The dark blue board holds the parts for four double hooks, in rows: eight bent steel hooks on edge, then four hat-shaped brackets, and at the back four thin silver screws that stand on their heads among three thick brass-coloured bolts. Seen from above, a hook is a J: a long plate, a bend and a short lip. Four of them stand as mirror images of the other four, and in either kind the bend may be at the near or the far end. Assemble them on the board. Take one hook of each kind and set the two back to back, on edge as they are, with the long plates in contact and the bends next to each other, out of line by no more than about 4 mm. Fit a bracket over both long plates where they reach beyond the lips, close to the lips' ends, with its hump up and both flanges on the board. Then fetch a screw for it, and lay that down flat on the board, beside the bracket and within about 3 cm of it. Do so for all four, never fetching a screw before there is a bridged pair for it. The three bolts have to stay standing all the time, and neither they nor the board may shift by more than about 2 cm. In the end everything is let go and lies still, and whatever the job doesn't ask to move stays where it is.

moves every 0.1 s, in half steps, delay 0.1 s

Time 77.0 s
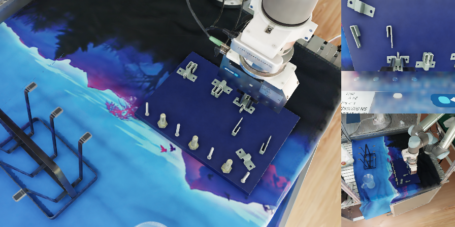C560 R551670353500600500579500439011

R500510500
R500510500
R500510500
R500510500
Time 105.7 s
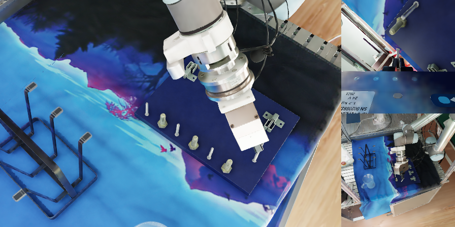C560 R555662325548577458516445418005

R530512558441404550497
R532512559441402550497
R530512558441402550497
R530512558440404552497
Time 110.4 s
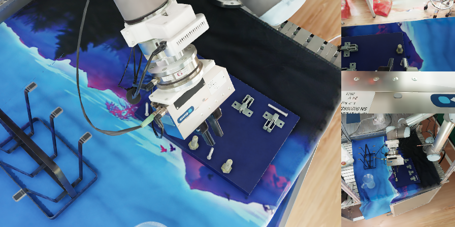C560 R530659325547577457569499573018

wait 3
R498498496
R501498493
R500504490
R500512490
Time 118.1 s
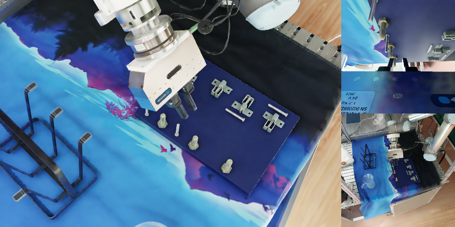C560 R516659339547576456431501427018

R481498492
R490500497
R500500500
hold
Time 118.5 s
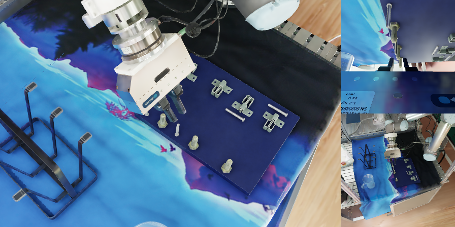C560 R513659338547576456431501427018

R500500497
R499500494
R501506493
R500510490
R501522493
R503530497
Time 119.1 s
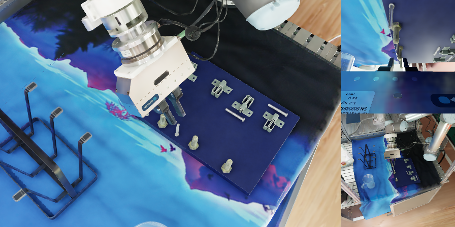C560 R513660337547577456431500427018

R502534501
R502532501
R500526500
R500520500
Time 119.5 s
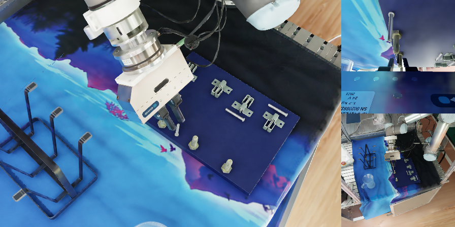C560 R513667337547576456431500427018

R500510500
R500506500
R500502500500502500482
R500502500500502500482
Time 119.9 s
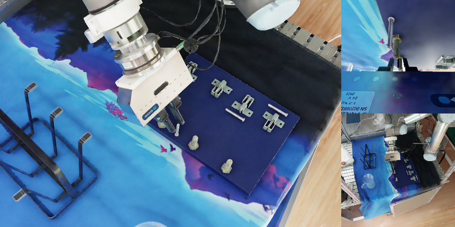C560 R513668337547576456431500427013

R502500501500500500494
hold
hold
hold
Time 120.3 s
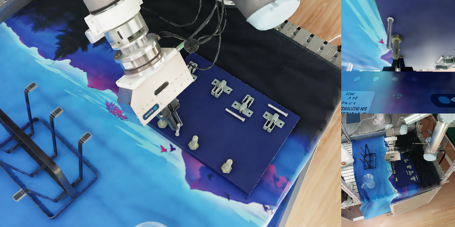C560 R513668337547576456431500427004

hold
R500488500
R500478500
R500462500
R500456500
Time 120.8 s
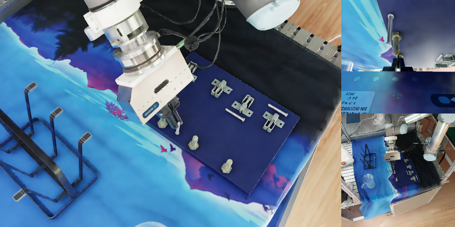C560 R513665337547576456431501428004

R503462503495492506497
R506474508491484511497
R515492520478460521497
R522502531469442529497
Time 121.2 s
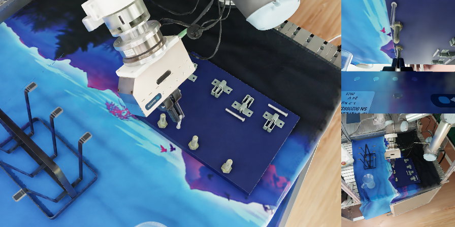C560 R514659338547577456439492421004

R528508541456422539497
R533510545452414543497
R535510549448408545497
R536512548446408544497
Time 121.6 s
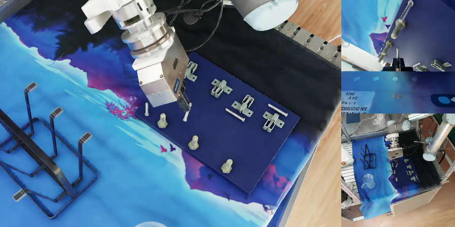C560 R519661345549577459485461409004

R535510549445408543497
R536512548446408541497
R535510549446408541497
R536512548444408540497
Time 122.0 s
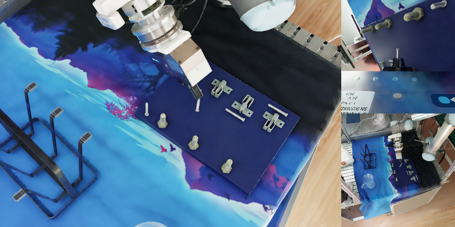C560 R526663355552577462554436445004

R533510548442410540497
R535512546443410539497
R535510549443408539497
R536512548443408539497
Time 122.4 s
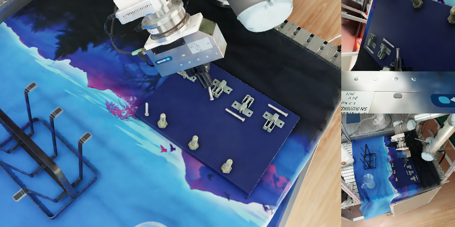C560 R533665363554577465583446511004

R535512549440408536497
R535512546441408534497
R531510544446416531497
R530508540452426528497
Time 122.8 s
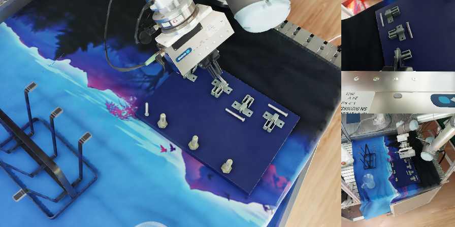C560 R539667372556577469567480572004

R521506528465450518497
R513504519477466512497
R506502508491486505497
R505502504496494502497
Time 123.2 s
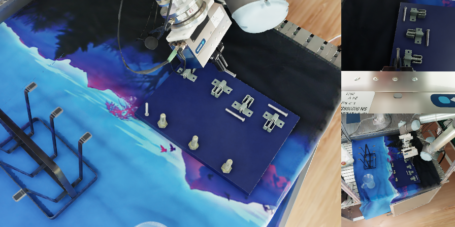C560 R541668376557577470547500588004

hold
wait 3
R500506500
R500510500
R500518500
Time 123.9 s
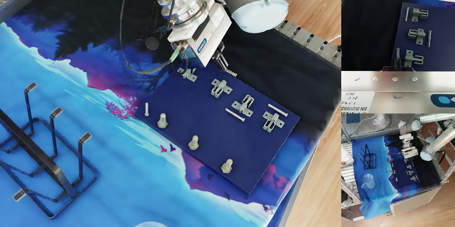C560 R542668376557576470547500588004

R500522500
R500522500
R500518500
R500512500500500500514
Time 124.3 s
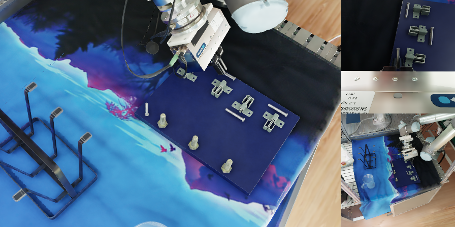C560 R542672376557576470547500588004

R500508500500500500507
hold
hold
hold
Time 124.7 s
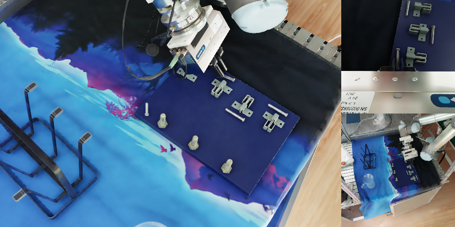C560 R542673376557576470547500588012

hold
R500482500
R500464500
R498440499
R498428499
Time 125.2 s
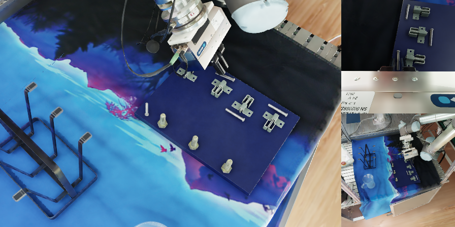C560 R542669376557576470547500588012

R486438491500502500508
R476456485500504500508
R447480470500508500506
R426490458500512500500
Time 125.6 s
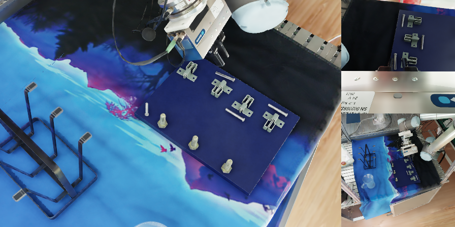C560 R539660374557576469549500587018

R397498442500518500500
R385498435500520500500
R379498430500520500500
R379500430500520500500
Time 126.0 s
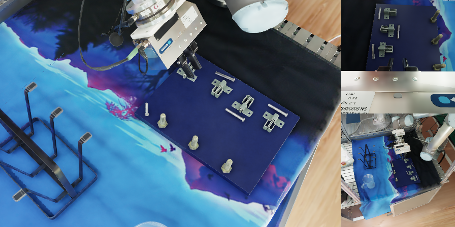C560 R517659362552576462559500580019

R391500437500520500500
R402500443500518500500
R434498461500512500500
R453498472502508501500
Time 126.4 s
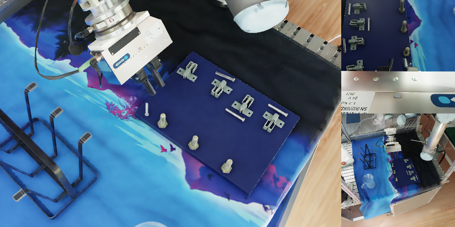C560 R499659352548576456568499573019

R482498488
R492500494
hold
hold
